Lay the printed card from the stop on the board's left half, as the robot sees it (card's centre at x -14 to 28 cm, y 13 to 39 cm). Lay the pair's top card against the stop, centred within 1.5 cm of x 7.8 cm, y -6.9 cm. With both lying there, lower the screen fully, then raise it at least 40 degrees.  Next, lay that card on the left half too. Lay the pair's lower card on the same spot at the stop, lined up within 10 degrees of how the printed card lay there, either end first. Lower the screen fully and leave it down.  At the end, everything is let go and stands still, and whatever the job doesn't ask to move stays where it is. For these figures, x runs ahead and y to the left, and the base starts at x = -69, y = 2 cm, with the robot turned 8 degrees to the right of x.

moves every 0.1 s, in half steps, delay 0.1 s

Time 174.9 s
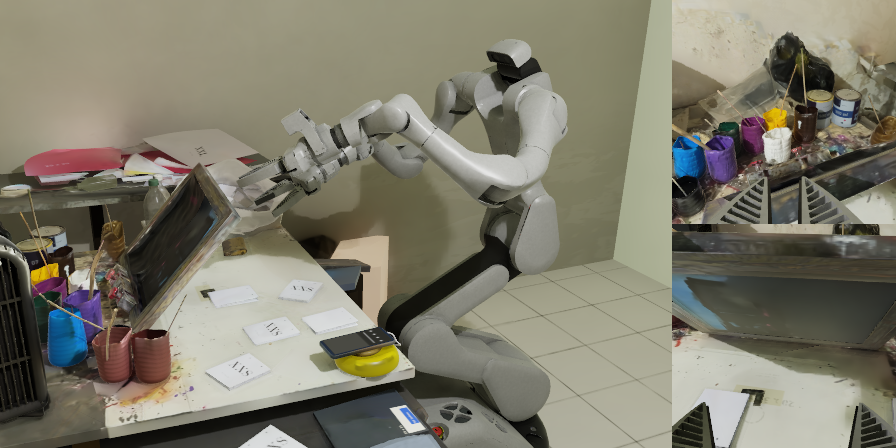C520 R444653708424544452446500584103e557652802 L437616645411545507507500600020e590599616 E500533

L437500497
L430506498
L441504498
L470524501
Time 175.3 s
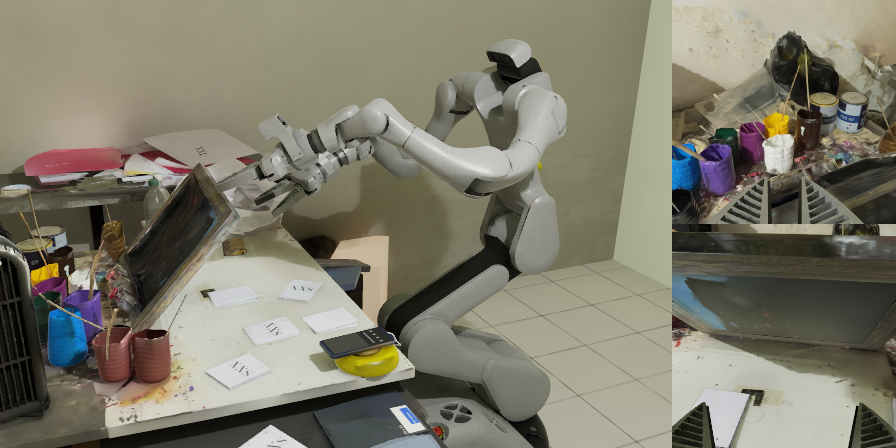C520 R444653708424544452446500584103e557652802 L424619645411545507507500600020e582596620 E500533

L488550502
L518568509
L538564513
L542556512
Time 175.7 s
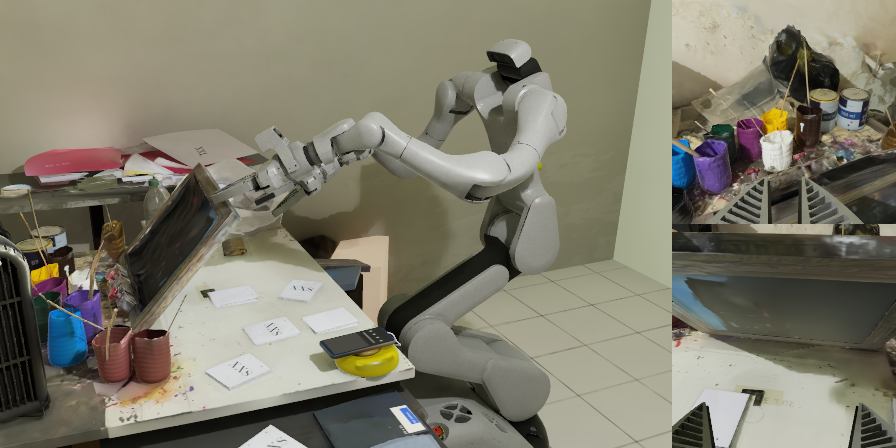C520 R444653708424544452446500584103e557652802 L423627646410543506507500600020e582600621 E500533

L545562516
L551568518
L553572519e541554499
L536552512e526540504
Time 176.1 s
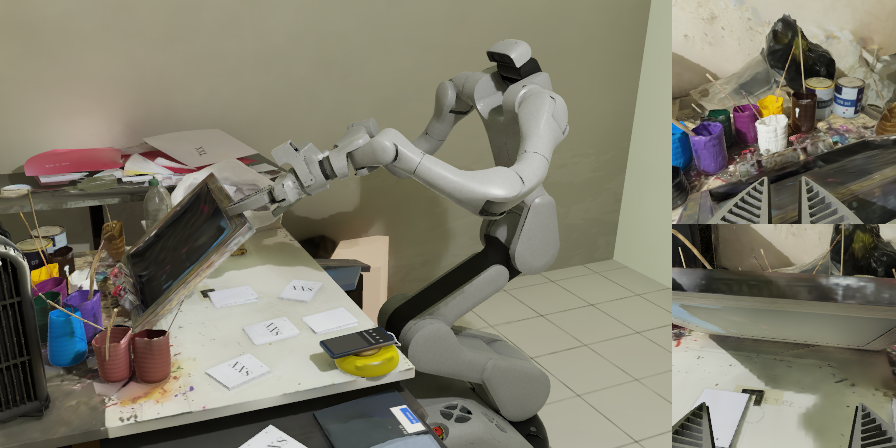C520 R444653708424544452446500584103e557652802 L432636650410543506507500600020e590608619 E500533

L534556513
L539564511
L542572512
L530552505
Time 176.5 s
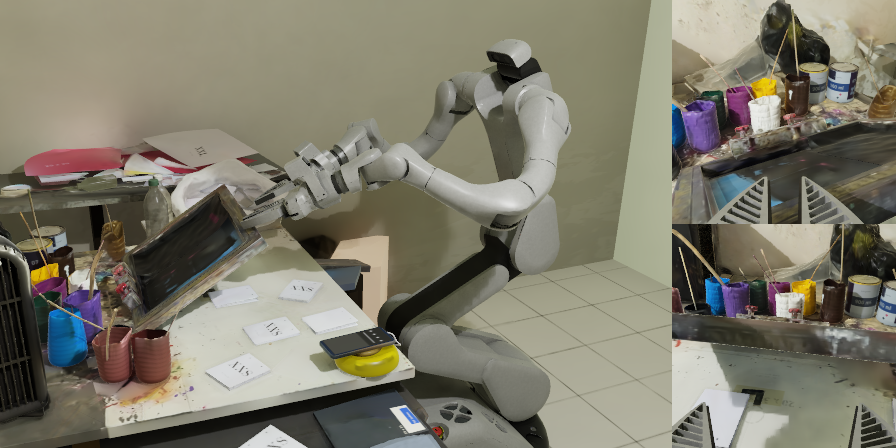C520 R444653708424544452446500584103e557652802 L439646653410543507507500600020e596615619 E500533

L526552504
L530560505
L535576509
L526556506
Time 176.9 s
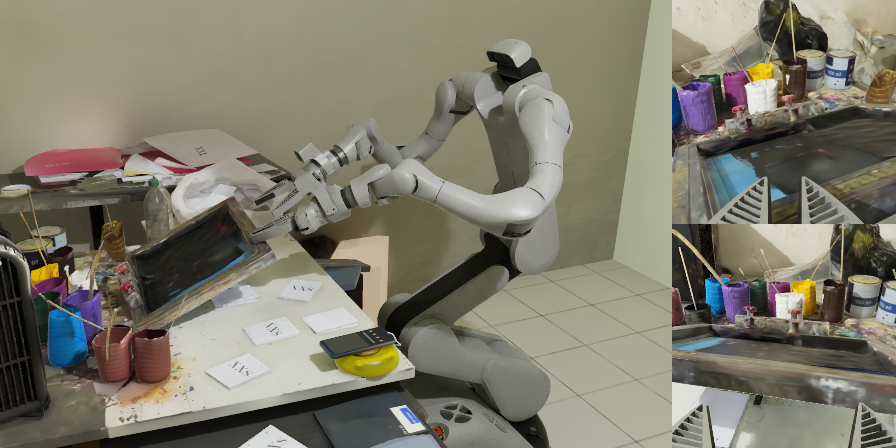C520 R444653708424544452446500584103e557652802 L445656655410543507507500600020e602620619 E500533

L524554505
L523564507e523534513
L527576508e524536516
L520558508
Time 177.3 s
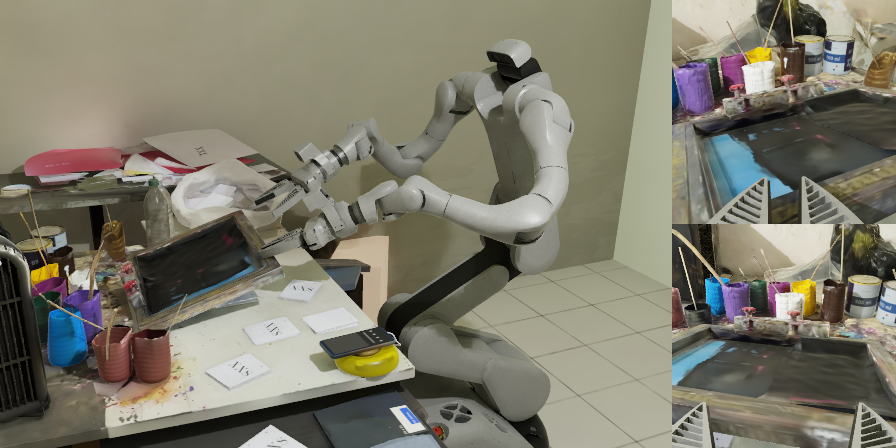C520 R444653708424544452446500584103e557652802 L449667656410543506507500600020e607625620 E500533

L516548504
L512544503
L510544502
L508536501
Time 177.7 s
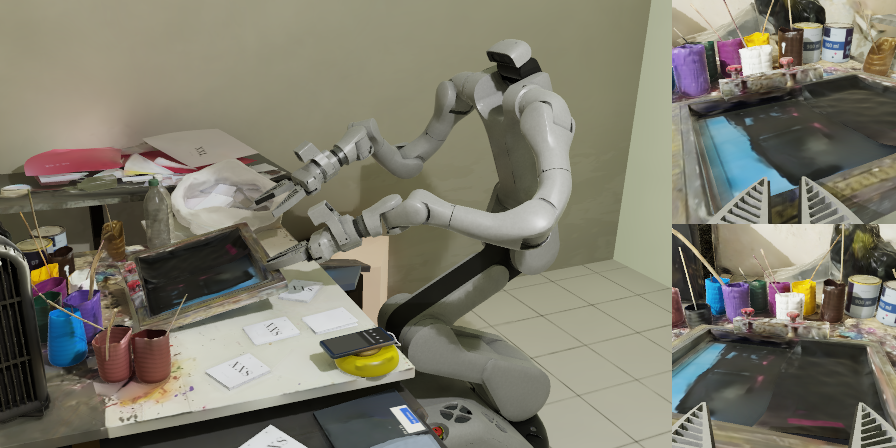C520 R444653708424544452446500584103e557652802 L452675657410544506507500600020e610628622 E500533

L506528500
L504524500
L504520500
L504518500
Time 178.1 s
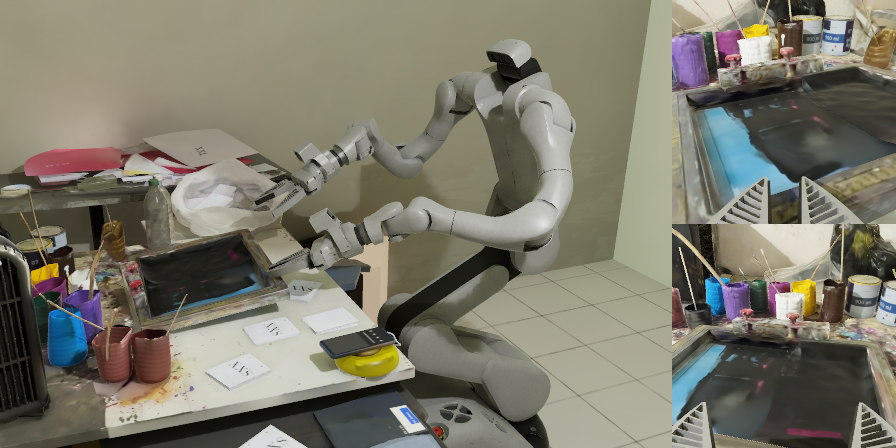C520 R444653708424544452446500584103e557652802 L453680658410544506507500600020e610629622 E500533

L504518500
L504518500
L504518500
L504514500
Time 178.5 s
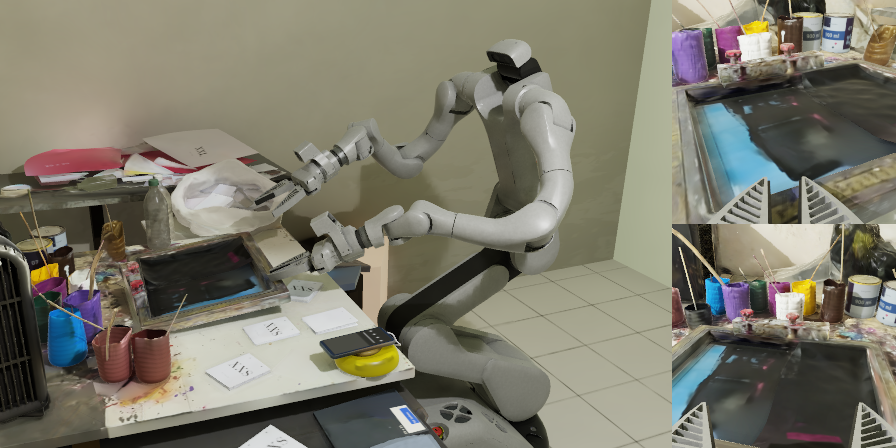C520 R444653708424544452446500584103e557652802 L453682658410544506507500600020e611630623 E500533

L503510499
L502506501
L502506501
L502506501
L502506501
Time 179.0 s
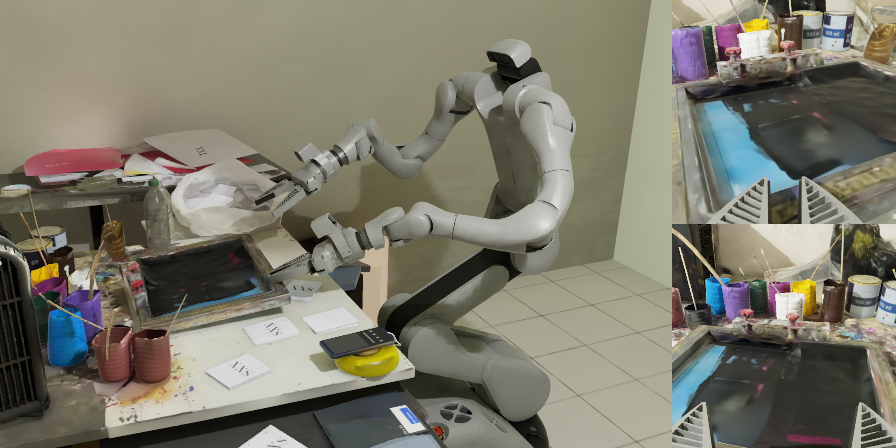C520 R444653708424544452446500584103e557652802 L453683658410544506507500600020e611630623 E500533

L500504500
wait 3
L501504498
L501506498
L501508498
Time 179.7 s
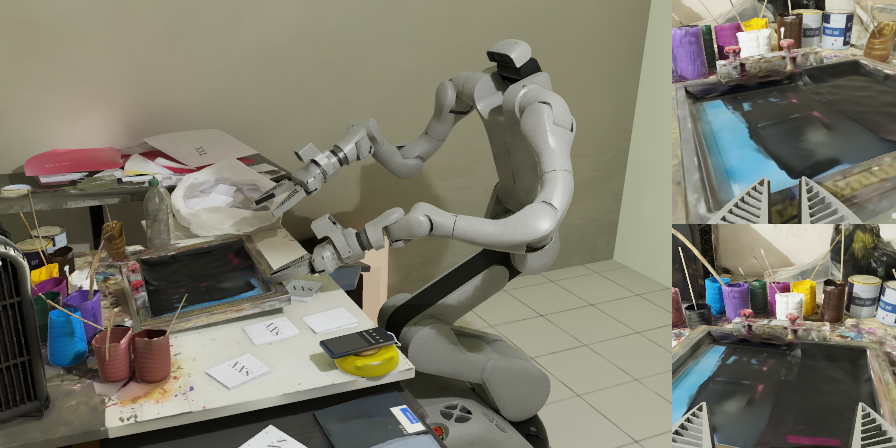C520 R444653708424544452446500584103e557652802 L454684658410544506507500600020e611631623 E500533

L500508500
L498508499
L498508499
L500506500
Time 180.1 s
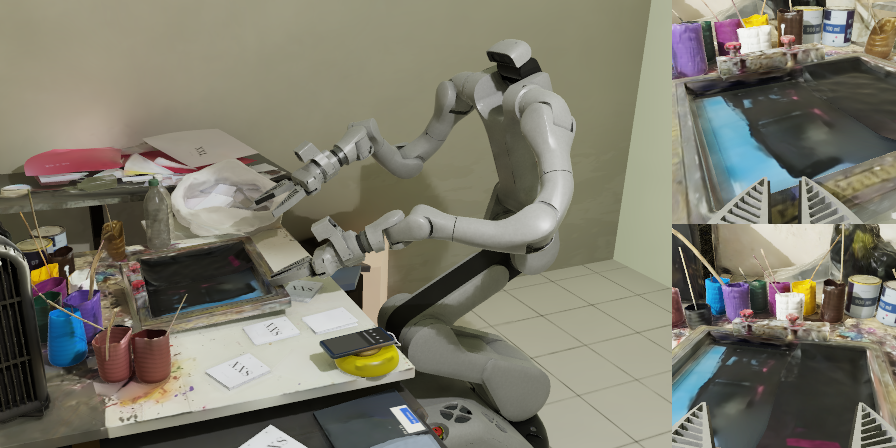C520 R444653708424544452446500584103e557652802 L454686658410544506507500600020e611631624 E500533

L500506500
L500506500
L500508500
L500510500
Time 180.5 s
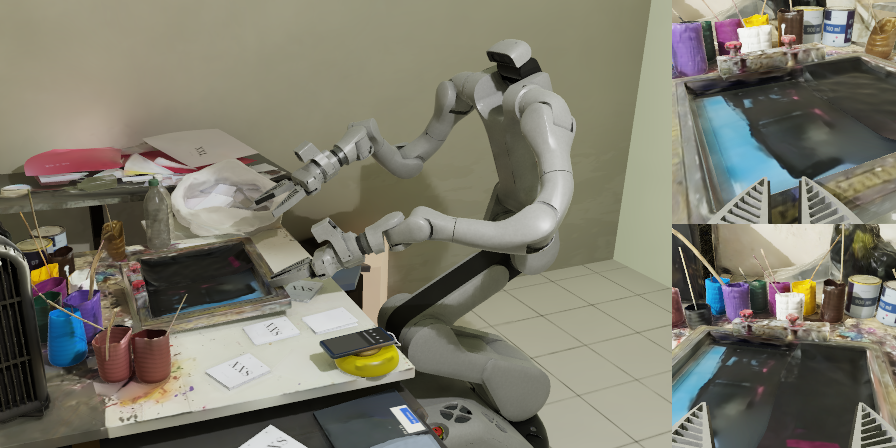C520 R444653708424544452446500584103e557652802 L453686658410544506507500600020e611631624 E500533

L502512501
L502514501
L504516501
L504520501
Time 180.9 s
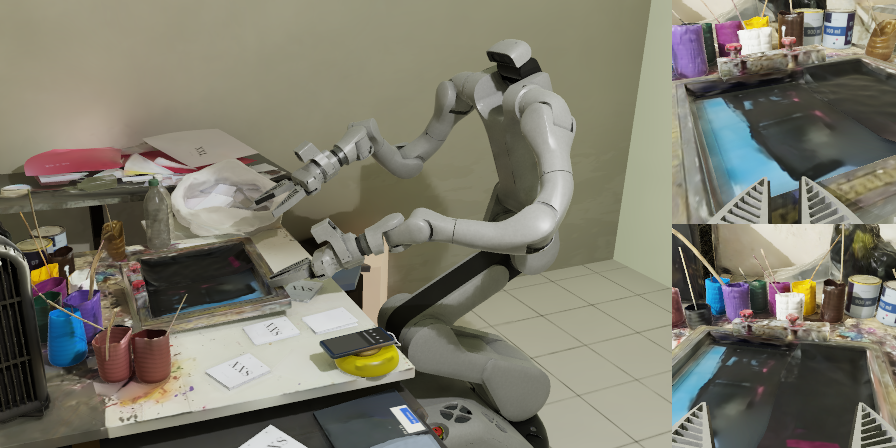C520 R444653708424544452446500584103e557652802 L453686658410543506507500600020e611632624 E500533

L504522501
L506524502
L500500500500500500500
L500500500 B500500500
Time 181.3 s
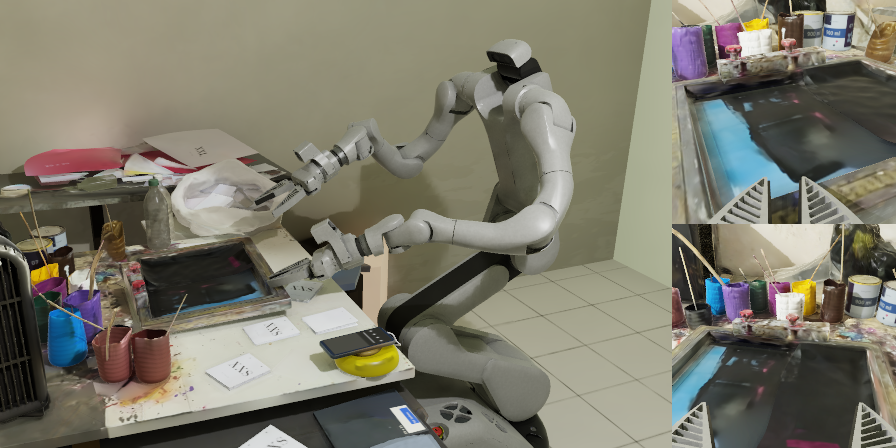C520 R444653708424544452446500584103e557652802 L452686658409542506507501600020e611632624 E500533

L503500499
L500496500
hold
hold
